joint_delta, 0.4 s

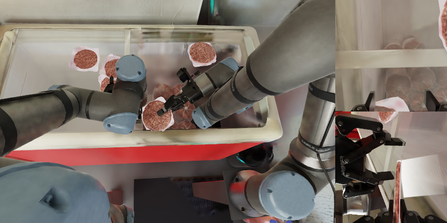R joints -63 -126 -137 0 156 8, 313 -11 20, -38 84 -40, 16 -36 -92, 11. L joints -105 -98 -137 -33 90 -102, 341 76 -13, 2 0 -100, 100 -5 2, 70. Camera 56 41 722, 35 -10 -93, -10 -99 7

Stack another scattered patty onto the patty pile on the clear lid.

R459561509321586384500 L561608504387499560499
